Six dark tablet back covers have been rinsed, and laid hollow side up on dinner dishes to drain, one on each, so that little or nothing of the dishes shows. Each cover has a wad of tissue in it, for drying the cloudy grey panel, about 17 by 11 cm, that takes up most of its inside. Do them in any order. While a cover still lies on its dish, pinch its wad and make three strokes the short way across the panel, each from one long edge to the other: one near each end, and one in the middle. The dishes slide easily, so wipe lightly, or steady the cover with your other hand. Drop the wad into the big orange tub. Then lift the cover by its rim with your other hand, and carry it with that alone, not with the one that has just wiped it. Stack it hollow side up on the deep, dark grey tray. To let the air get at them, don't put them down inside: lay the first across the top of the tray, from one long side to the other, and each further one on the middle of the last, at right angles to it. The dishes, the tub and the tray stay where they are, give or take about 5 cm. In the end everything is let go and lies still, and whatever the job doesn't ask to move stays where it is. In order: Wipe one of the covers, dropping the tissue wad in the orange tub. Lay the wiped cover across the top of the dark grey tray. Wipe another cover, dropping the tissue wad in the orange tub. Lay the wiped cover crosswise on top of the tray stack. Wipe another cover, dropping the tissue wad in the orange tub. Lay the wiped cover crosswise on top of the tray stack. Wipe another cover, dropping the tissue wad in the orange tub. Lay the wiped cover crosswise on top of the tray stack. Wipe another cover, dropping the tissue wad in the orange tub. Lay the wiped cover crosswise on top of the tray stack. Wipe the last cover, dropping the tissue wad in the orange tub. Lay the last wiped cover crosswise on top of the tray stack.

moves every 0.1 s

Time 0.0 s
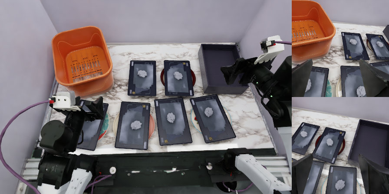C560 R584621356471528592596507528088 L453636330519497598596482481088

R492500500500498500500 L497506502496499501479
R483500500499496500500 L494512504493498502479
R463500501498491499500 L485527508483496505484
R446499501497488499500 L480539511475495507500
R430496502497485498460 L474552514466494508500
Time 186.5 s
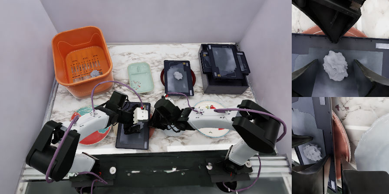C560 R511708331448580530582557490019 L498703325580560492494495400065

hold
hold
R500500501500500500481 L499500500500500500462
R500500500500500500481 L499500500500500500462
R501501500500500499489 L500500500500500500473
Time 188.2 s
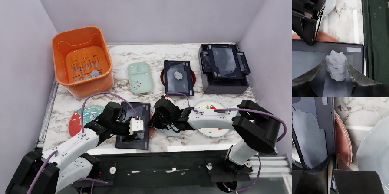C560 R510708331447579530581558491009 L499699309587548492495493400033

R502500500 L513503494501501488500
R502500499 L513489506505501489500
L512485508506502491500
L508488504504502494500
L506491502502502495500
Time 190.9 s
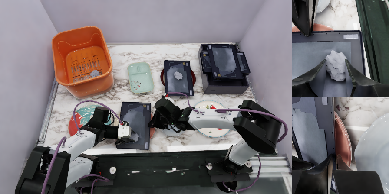C560 R511708331448580530582557491009 L490701310594534490488502401033

L454511489494499506500
L465508489493499507500
L475505489492499507500
L483495491493499509500
L488486495491497509500
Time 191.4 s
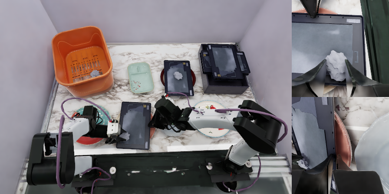C560 R511708331448580530582557491009 L481701311594535493493497400033

L499474511493492508500
L509464526496488505500
L529461538500484501500
L544460548503481498500
L551477547503481496500
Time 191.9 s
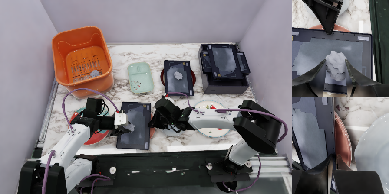C560 R511708331448580530582557491009 L490689319593538500500502400033

L553494543502481495500
L541514533500484497500
L529524526500487499500
L513525519501490500500
L504519514504493500500
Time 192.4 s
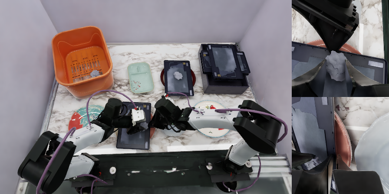C560 R511708331448580530582557491009 L504698323592538505507496400033

L500516510504495500500
L499517506503497500500
L496516502501498501500
L494514499500500502500
L482514495499501504500
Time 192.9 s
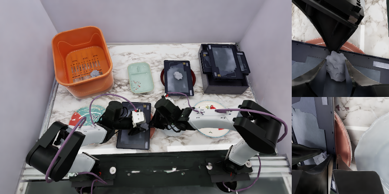C560 R511708331448580530582557491009 L504702323593536505507497400033

L472516490497503505500
L459517488496503505500
L449517487495501505500
L446516489495499505500
L448515490494498505500
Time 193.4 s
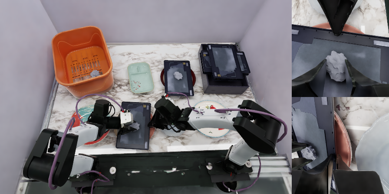C560 R511708331447580530581557490009 L491701324594533504504500400033

L457513493493497506500
L464512495493496507500
L476504495492496507500
L484495495491496507500
L492484503493495506500
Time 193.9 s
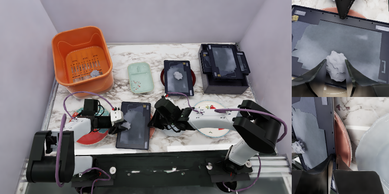C560 R511708331447580530581557490009 L482701324593536506509494401033

L498473512497494505500
L514469527502493503500
L528469535503492502500
L544479539503494501500
L550484545505494500500
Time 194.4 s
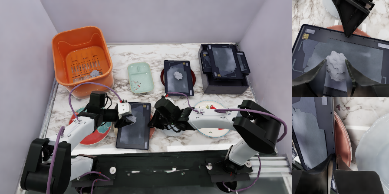C560 R511708331447580530581557490009 L492693330592538507509497400033

L546497544505494499500
L540507539504495500500
L525512530505495500500
L514512523505496500500
L505510518506496500500
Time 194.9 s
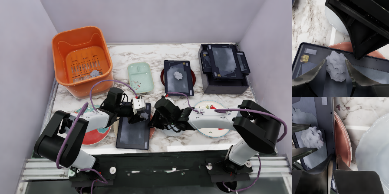C560 R511708331447580530581557490009 L504699337592538506508495400033

L501512514505496500500
L499515507502497501500
L497517502500498502500
L490514498499500503500
L482514495498501503500
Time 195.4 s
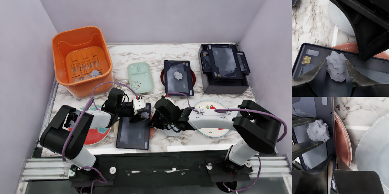C560 R511708331447580530581557490009 L505702338593537506507498400033

L469514492498502503500
L458515490496502504500
L448516490495500505500
L444515491495498506500
L448514495494496506500
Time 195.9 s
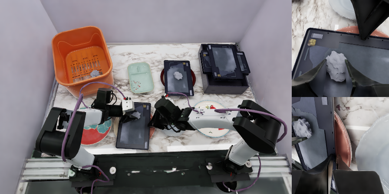C560 R511708331447580530581557490009 L492701338594533503504499400033

L452513498494495507500
L465509497493495507500
L474505496493495508500
L484495496494496507500
L489484497495497506500
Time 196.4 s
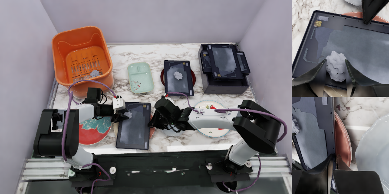C560 R511708331447580530581557491009 L483701339593536506508495400033

L491481501498497505500
L492481507502498504500
L493489506502498504500
L493496504501498504500
L493497503501498503500
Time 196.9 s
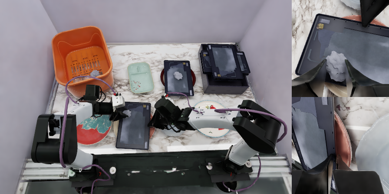C560 R511708331447580530581557491009 L482697339593537506509495400033

L494497504501498503500
L494496504501498503500
L494496504501498503500
L494496504501498503500
L496497503
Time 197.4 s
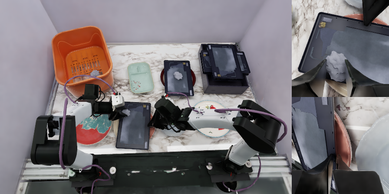C560 R511708331447580530581557491009 L481696340592539508510496401033

L498499501
hold
hold
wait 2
L501494501
L501488501
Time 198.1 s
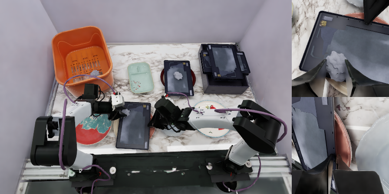C560 R511708331447580530581557491009 L481696340591540508511496401033

L496473506501496499500
L492461510500492499500
L481449522499482498500
L472442532497473497500
L462441543496462496500
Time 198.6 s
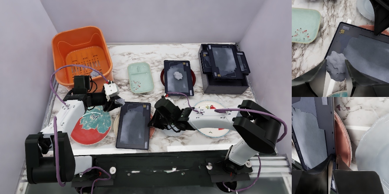C560 R511708331447580530581557491009 L475678348589539526527502404033

L456441552495455495500
L452445560497451494500
L449448566498448494500
L446461568500446494500
L444472570501444494500
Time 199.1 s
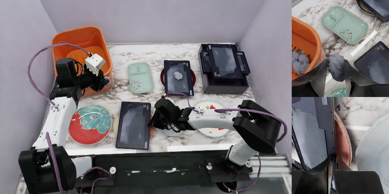C560 R511708331447580530581557491009 L459658369562537569574500433029

L443487570502445494505
L444495569503445495505
L451494561505452497500
L500500500500500500505
L500500500500500500505
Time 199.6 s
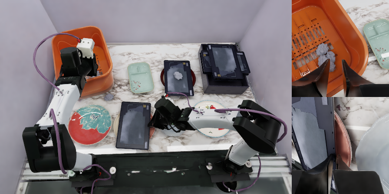C560 R511708331447580530581557491009 L446660386527541587596497472021

L506499493500505499500
L501501503501499500505
L500505504
L500504505501499500505
L500503505501499500505
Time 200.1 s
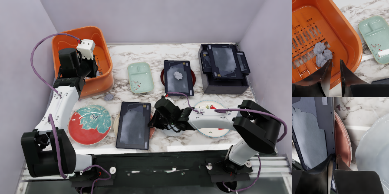C560 R511708331447580530581557491009 L447659384530541586595497469014

L500503505
L500503505501499500506
L500503504
L500501503
L500500502
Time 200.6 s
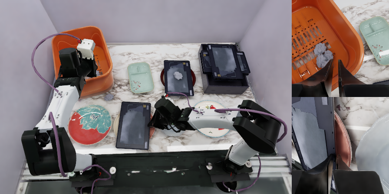C560 R511708331447580530581557491009 L446659386529540587595498469009

hold
L500503500
L501504499
L501504498
L501503499
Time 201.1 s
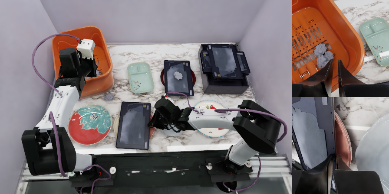C560 R511708331447580530581557491009 L446660386529540587595498470009

hold
hold
hold
L503500494499499500540
L505500489499498501540
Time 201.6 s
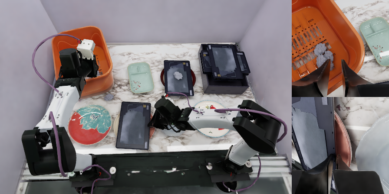C560 R511708331447580530581557491009 L446660386528540587595497470034

L511500476498495501540
L515497465498492502521
L518492455498490503516
L517491451498487504506
L511505455496486503500
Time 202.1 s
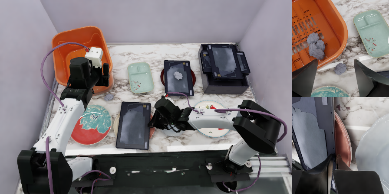C560 R511708331447580530581557491009 L455660373522542588597500476068

L506521459494486503500
L498542472494488502500
L494555482495490502500
L493560494498493501500
L494556504503495501500
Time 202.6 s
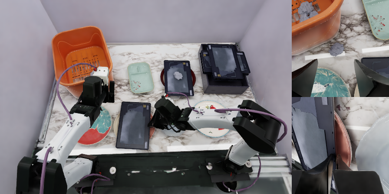C560 R511708331447580530581557491009 L456681362512552585599501486068

L498547516506498500500
L499541522508499500500
L499522525510499499500
L500508525511499499500
L500493520511499499500
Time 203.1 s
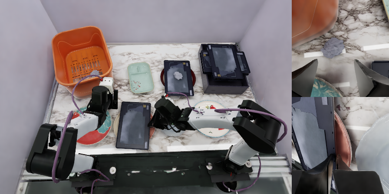C560 R511708331447580530581557491009 L456700365511553584599501486068

L499487516510499499500
L497488510507499499500
L497492506504499500500
L496496503
L496497502
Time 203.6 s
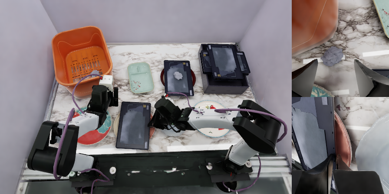C560 R511708331447580530581557491009 L457698368512548587599501486068

L496497501
L497498501
L498498501
L499498501
L500498501
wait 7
L500498499
L500496496500501500500
L499495494
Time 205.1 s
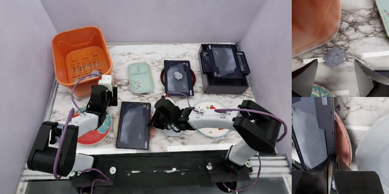C560 R511708331447580530581557491009 L456697368511547588599501487068

L499496494
L500501494
L500507494496501501500
L499508493496501501500
L500508494496501501500
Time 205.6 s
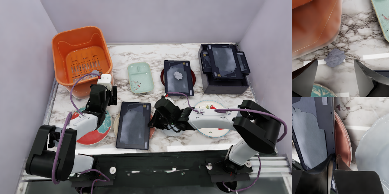C560 R511708331447580530581557491009 L456695368511545589599501487068

L500507494496501500500
L500506495497501500500
L500505496
L500503498
L500501498
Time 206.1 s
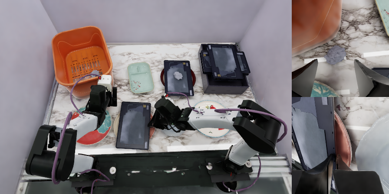C560 R511708331447580530581557491009 L455696367510548587599502487068

hold
hold
hold
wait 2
L500503502
L499506503500501500500
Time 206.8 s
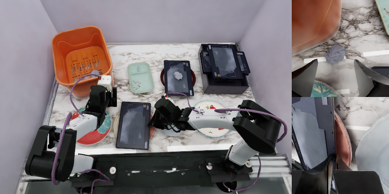C560 R511708331447580530581557491009 L455697367511548587599502487068

L499513506500503501500
L499519510500504501500
L500524512500506501500
L500523514501507501500
L501516516502507501500
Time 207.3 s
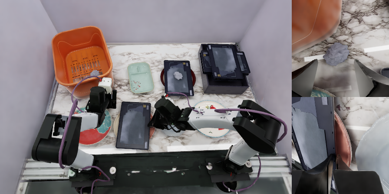C560 R511708331447580530581557491009 L454705368514552584598502483068

L502510517503507501500
L503504515504506500500
L504500515505505500500
L503499512504503500500
L503499510503502500500
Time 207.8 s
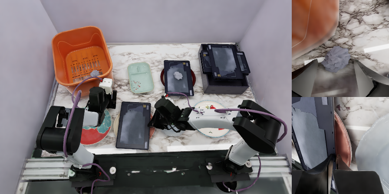C560 R511708331447580530581557491009 L454708370518551584597503478068

L502499508
L502500507
L502500507
L501500507
L501499506
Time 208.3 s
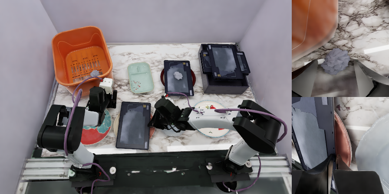C560 R511708331447580530581557491009 L454708371519549585597503477068

L501500505
L500500503
hold
hold
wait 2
L500500500499500500494
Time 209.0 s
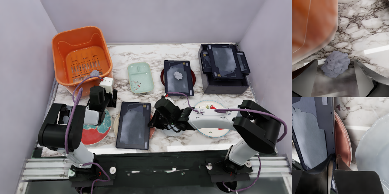C560 R511708331447580530581557491009 L455708372519549585597503477067

L500500500499500500494
L500500499499500500487
L500500499500500500487
L500499499500500500487
L500499499500500500487
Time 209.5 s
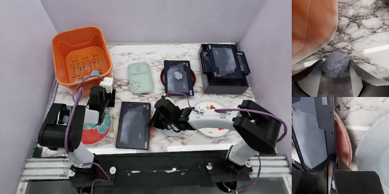C560 R511708331447580530581557491009 L455708372519550585597503476048

L500499499500500500487
L500499500500500500487
L500499500500500500487
L499499500501500500487
L499499500501500500494
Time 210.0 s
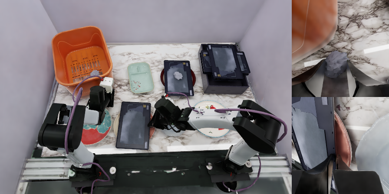C560 R511708331447580530581557491009 L455708372519550585597503476038

L500499500501500500494
L500493498500500500494
L501487496500500500504
L503474489
L506465485
